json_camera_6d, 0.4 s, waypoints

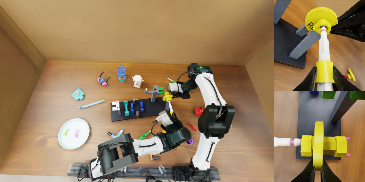R 220 34 851, -49 49 73, -14 -86 49, 9. L 202 133 799, 23 -62 75, 70 -43 -57, 21. Camera 895, 0 -49 -87
{"right": {"position": [0.220, 0.034, 0.851], "rotation": [-0.862, -0.138, -0.487, -0.136, -0.863, 0.486], "gripper": 0.009}, "left": {"position": [0.202, 0.133, 0.799], "rotation": [-0.682, -0.649, -0.336, 0.695, -0.434, -0.573], "gripper": 0.021}}

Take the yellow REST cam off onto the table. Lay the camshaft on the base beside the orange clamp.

{"right": {"position": [0.220, 0.033, 0.851], "rotation": [-0.862, -0.138, -0.487, -0.136, -0.863, 0.486], "gripper": 0.000}, "left": {"position": [0.205, 0.139, 0.799], "rotation": [-0.676, -0.658, -0.331, 0.699, -0.431, -0.571], "gripper": 0.009}}
